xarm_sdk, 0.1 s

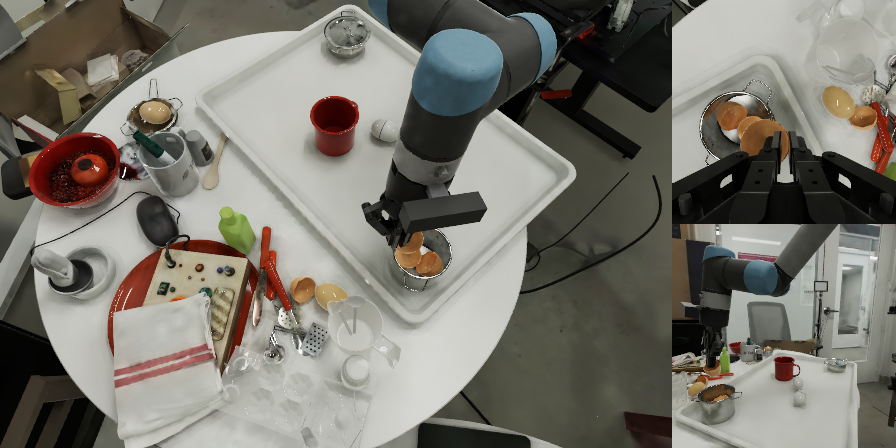R 644 155 152, 16 4 -99, 87 -48 12, 7. Camera 894 308 739, -30 -35 -89, -75 67 -1
arm.set_servo_cartesian([643.6, 155.2, 151.7, 172.9, -6.6, 62.1])
arm.set_gripper_position(70)

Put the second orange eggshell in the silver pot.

arm.set_servo_cartesian([614.7, 179.6, 140.1, 179.9, -0.3, 50.5])
arm.set_gripper_position(0)
